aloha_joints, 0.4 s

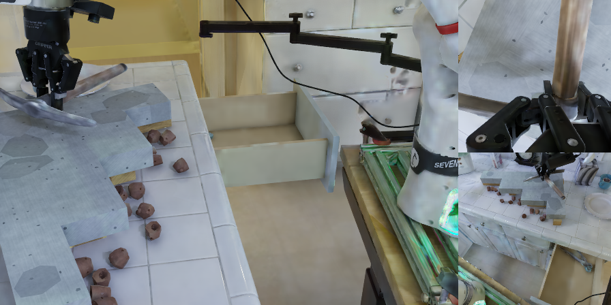R joints 9 29 -20 -89 21 120 -73, 706 -53 134, 10 14 -99, -82 58 0, 31. Camera 449 866 569, -5 -86 -51, -100 6 0
[0.160, 0.500, -0.346, -1.551, 0.367, 2.089, -1.272, 0.36]

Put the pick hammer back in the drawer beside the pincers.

[0.141, 0.367, -0.364, -1.743, 0.388, 2.149, -1.256, 0.00]
